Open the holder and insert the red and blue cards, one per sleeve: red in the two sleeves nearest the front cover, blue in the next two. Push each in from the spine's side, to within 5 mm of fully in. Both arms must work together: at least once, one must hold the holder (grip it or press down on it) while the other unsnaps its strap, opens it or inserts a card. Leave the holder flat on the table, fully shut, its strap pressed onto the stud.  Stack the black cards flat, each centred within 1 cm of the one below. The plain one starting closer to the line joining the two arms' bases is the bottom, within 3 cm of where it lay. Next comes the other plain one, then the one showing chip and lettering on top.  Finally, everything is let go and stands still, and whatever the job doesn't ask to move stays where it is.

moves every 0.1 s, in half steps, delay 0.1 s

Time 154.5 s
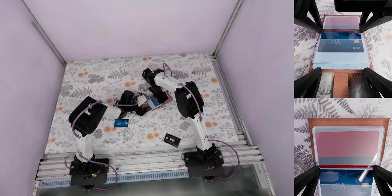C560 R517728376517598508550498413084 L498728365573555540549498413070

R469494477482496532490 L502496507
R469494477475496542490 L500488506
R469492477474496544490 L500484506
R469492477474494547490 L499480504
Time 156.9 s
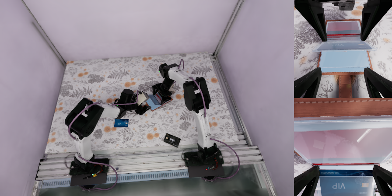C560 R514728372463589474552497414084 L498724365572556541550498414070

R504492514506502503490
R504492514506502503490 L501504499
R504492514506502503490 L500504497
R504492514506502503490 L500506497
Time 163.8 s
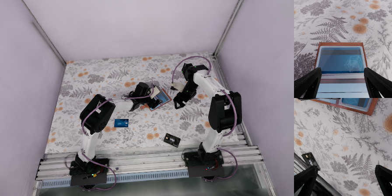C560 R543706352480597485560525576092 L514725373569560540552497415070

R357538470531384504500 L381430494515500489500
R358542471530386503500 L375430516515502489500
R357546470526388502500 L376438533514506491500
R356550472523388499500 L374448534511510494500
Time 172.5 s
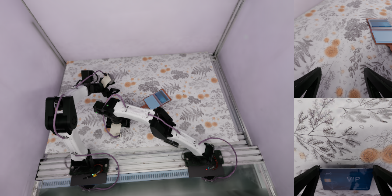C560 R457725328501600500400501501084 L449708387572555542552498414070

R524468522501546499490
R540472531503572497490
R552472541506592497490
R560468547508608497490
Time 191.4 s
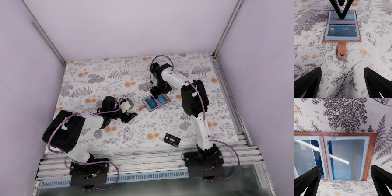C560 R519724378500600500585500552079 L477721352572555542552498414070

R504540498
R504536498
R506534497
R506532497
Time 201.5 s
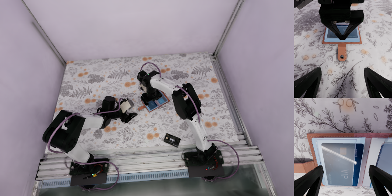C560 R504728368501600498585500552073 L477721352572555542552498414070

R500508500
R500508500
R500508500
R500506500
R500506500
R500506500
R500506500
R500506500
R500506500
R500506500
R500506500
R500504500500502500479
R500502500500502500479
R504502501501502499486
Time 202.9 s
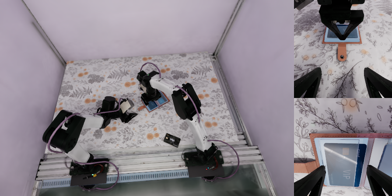C560 R503728368500600498585501553060 L477721352572555542552498414070

R512502505
R512502505
R512500505
R512500505
R512500505
R510500504
R509500502
R507500501
R507500501
R507500501
R509500502
R509500502
R509500502
R509500502
R507500501
R509502502
R509500502500502497540
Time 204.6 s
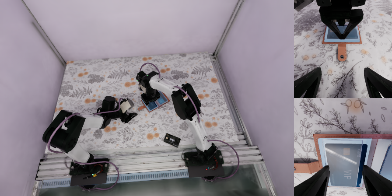C560 R502728367500600498585501553053 L477721352572555542552498414070

R507500501500502497540
R500502497499500499526
R495500493
R495500493
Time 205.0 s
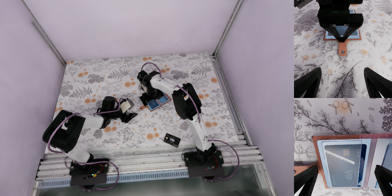C560 R504728369502600500586499551091 L477721352572555542552498414070

R495500493
R495494493
R495488493
R495474493
R493462496
R493448496
R493436499
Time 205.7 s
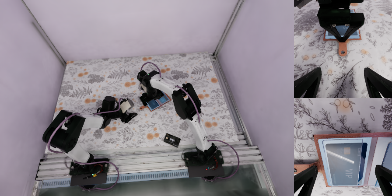C560 R504728369502600499586499552092 L477721352572555542552498414070

R494436500
R497442500
R501454499500500506500
R501460501500500506500
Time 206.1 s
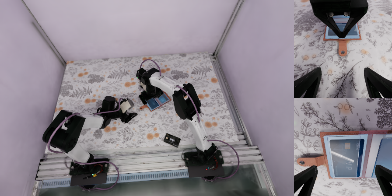C560 R504723369503600498586499552092 L477721352572555542552498414070

R522462517497500516500
R543460531491500524500
R566460546488500535500 L501502501
R589458559484498542500 L503502503
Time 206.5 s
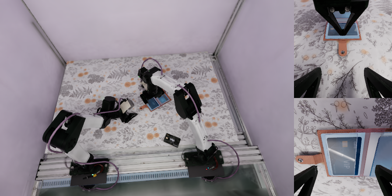C560 R507723370500600494586503551092 L477721352572555542552498414070

R577466549485494540500 L519504512
R554474533488490537500 L534508522
R516482515493486529500 L557514538
R487488502497484524500 L575522549
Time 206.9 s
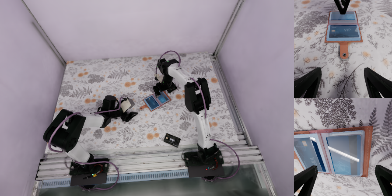C560 R523723379486598487588518544092 L479721355572555542551499414070

R479484500499488518500 L567522542
R485478502502490515500 L551518536
R487476505502492513500 L525512523499494501500
R487478505503494511500 L513510515
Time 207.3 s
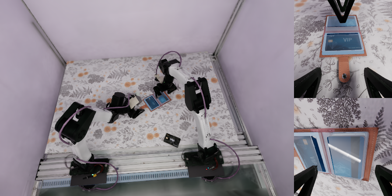C560 R522724378483597484585523547092 L488723360572555541550499414070

R489478506503494511500 L509510508
R489476506503494511500 L509512502
R492476506505496510500 L508512500
R495478506505498507500 L508512500
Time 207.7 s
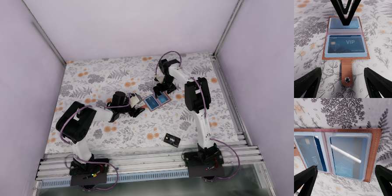C560 R521724378481597484584525549092 L489723361572555543552499414070

R497482503 L507512501
R499484504 L503508503
R500484503
R500486503
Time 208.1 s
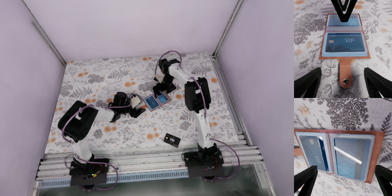C560 R520723378479596484583527550092 L489725361571557542552498415070

R501486501 L501496501
R501488501 L501496501
R501488501
R500492500
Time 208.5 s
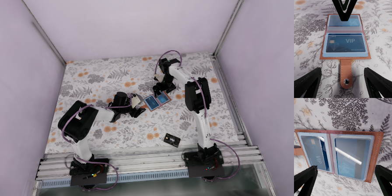C560 R520722379478596485583527550092 L489725362571556542552498415070

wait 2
R503504500
R503504500
R501504499
R501504499
R500504500
R503504500
R501504501
R501504501
R514506505 L522500506
R526508510499498499500 L542502511501498499500
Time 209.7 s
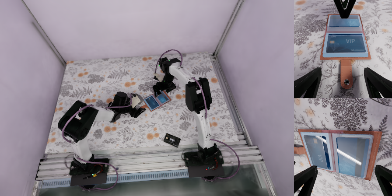C560 R520721379478596485582526550092 L490724362571556543552499415070

R524508509 L539504511
R522514509 L524516509
R512522505 L509522511496494502500
R504530501 L505522515497494503500
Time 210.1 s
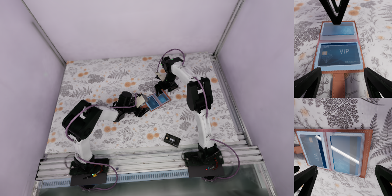C560 R523721380478596486583526549092 L497724362573555542550499414070

R501538501 L504520514
R501544499 L499522510
R500550497 L497524506
R498548493 L499522504
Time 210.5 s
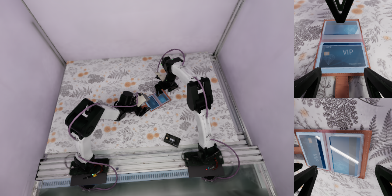C560 R523721380478596486583526550092 L497726364571555543552499415070

R494544492 L499520504
R491540489 L500514503
R487536488 L499510501
R485532487 L499508501
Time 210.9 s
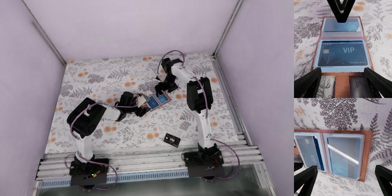C560 R523723380478596486583526550092 L497728364571556543552499415070

R481530485 L499508501
R478528483 L496510502
R479526481 L496510502
R484526485 L497510500
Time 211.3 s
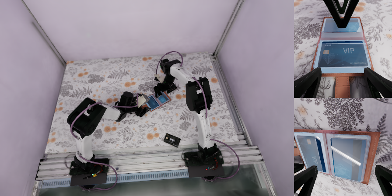C560 R521724379478596486582526551092 L497728365571555543552499415070

R488524489 L497508500
R493520493 L496508499
R494520495 L497508497
R495520493 L497508497
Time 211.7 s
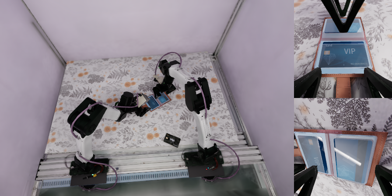C560 R520724378478596485582526551092 L497728365571555544553500415070

R495520493 L497508497
R495518493 L497508497
R496514496 L497508497
R496510499 L497508497
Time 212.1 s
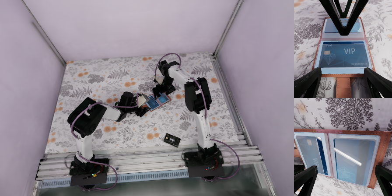C560 R520726377478596485582526550092 L497728365571555544553500415070

R500508500 L497508497
R501508499 L497506497
R503508497 L497506497
R503508497 L497506497
R503508497 L497506497
R503506500 L497506497
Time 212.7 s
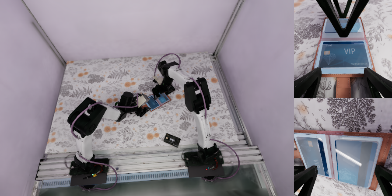C560 R519726377478596485582526550092 L497728365571555544553500415070

R503504500 L498506496
R503504500 L497506497
R503504500 L497506497
L497506497
L498506496
L498506496
L498506496
L497506497
L497506497
R497502497 L497506497
R494502495 L498506496
R496502496 L498506496
R496502496 L498506496
R496502496 L497506497
R496502496 L497506497
R496502496 L498506496
R496502496 L500504497
R496502496 L500506497
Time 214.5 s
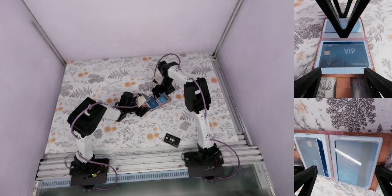C560 R519726377479597485582526550092 L497728365571555544553500415070

R496502496 L499504499
R496502496 L497504497
R496502496 L500504497
R496502496 L500504497
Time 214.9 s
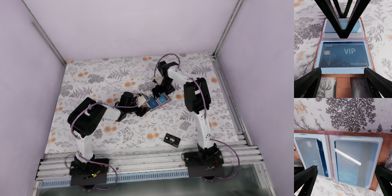C560 R519726377479597485583525550092 L497728365571555544553500415070

R496502496 L500504497
R496502496 L499504499
R494502495 L499504499
R491502492
R491502492
R491500492
R491500492
R491500492
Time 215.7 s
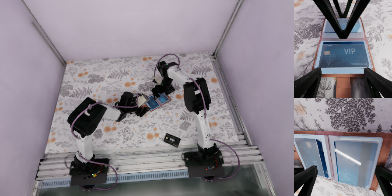C560 R519727377480597486583524550092 L497728365571555544553500415070

R491500492
R491500492
R491500492
R491500492
R491500492
R491500492
R493500493
R491500492
R493500493
R491494492
R490488491
R490480491
R488474492
R488466492497498506500
R485458492498498509500
R485452492495498512500
R485444492495498514500
R484436491492498517500
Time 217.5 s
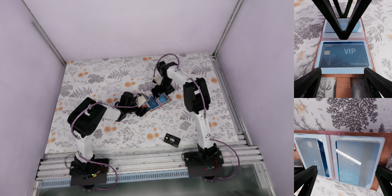C560 R519726377481597485583524550093 L497728365571555544553500415070

R483432492492498520500
R481428491491498524500 L500498497
R481430491491498524500 L500494497
R483438492491498524500 L499488499
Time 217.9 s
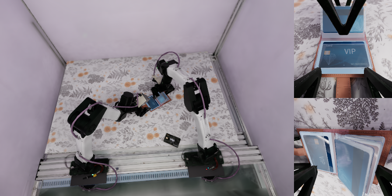C560 R518723376479596483583527549093 L497728365571555544553500415070

R483442492493498523500 L497482497
R483446492494498522500 L496478496
R483448492495498520500 L494472495
R483450492497498519500 L494472495
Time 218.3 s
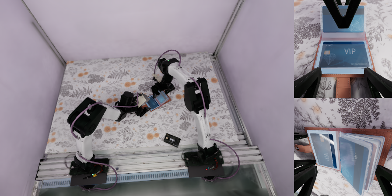C560 R518720376476595480582531548093 L497728365571556544553499415070

R486454495497498519500 L498472496
R486456498499498518500 L500472497
R486456501501498517500 L501472499504502496500
R486458501501498517500 L501472499504502496500
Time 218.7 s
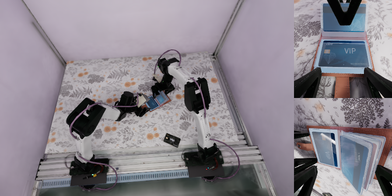C560 R517720375475594479582533547093 L497728364570557543553498415070

R487460502502498515500 L504472498504502496500
R490468502502498513500 L504472498504502496500
R493476505505498510500 L504474501507502495500
R496480507506498505500 L507474504508502494500
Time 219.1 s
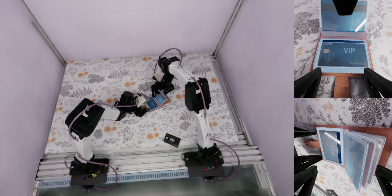C560 R516717374469592476580538546093 L496728363569559542553497415070

R500484508507500501500 L507476507510502492500
R502486510508500500500 L509476508510502492500
R505490510507500498500 L509476511510502492500
R505492510508500497500 L510476509510502492500
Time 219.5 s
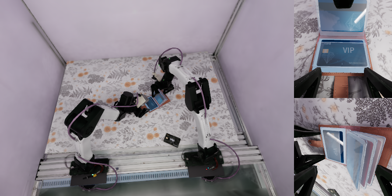C560 R515715374467591476578541547093 L496728363569560541553497415070

R508498510507500495500 L510476509508502494500
R509502508505500494500 L510476509508502494500
R510504507504500493500 L508478510508500494500
R510506507504500493500 L506482511507500495500
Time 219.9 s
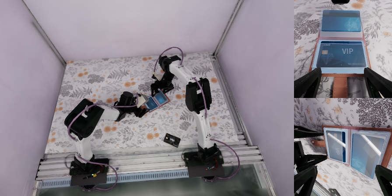C560 R514714374466591476578542547093 L496727363570558541553497415070

R509506505503500494500 L503488508
R507504504 L502494504
R504504504
R503502503
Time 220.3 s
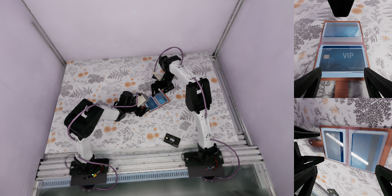C560 R515714375467592478578540548093 L497725363571556543552498415070

hold
hold
hold
hold
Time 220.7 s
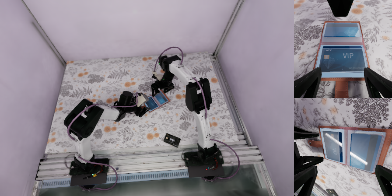C560 R515714375468592478579539548093 L497725363571556543552498415070

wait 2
R513514506503500494500 L494502500
R526524513505500488500 L489504498
R536540519508500483500 L487508496
R541550521510500480500 L487512496
R533548514508500483500 L488516495
R529552507504502487500 L488522495
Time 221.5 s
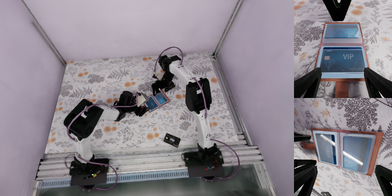C560 R518717378474595483580531551093 L497724364571555543552499415070

R522548506501502490500 L487526494
R517548502501502493500 L487532494
R514546499 L487536494
R513542495 L487538494
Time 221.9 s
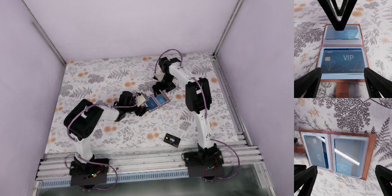C560 R519721379477596485581527552093 L497724364572554544552500415070

R510538495 L485542492494500503500
R508536497 L485548492493500505500
R508534494 L484550491492500506500
R505532491494502497500 L483552490492500506500
